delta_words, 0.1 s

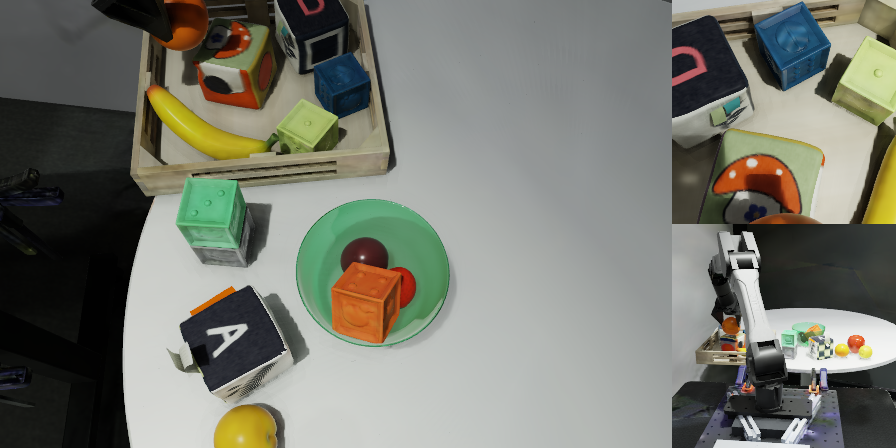R -192 399 458, 58 82 -1, -4 1 -100, 65. Camera 543, -1 90 43, 100 1 0

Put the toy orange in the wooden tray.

R left 14 down 2 away 26 cw 4 tipleft 3 close 40
